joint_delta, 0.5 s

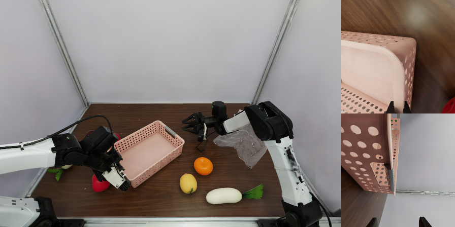R joints 20 137 82 44 -77 -104, 422 -68 96, -13 99 -5, -4 5 100, 44. L joints -49 67 40 -37 0 90, 181 194 86, 30 -34 -89, -58 67 -45, 10. Camera -173 1 651, 78 0 -63, 0 -100 0

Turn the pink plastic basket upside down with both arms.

R506516504492495495499 L500500500500500500493
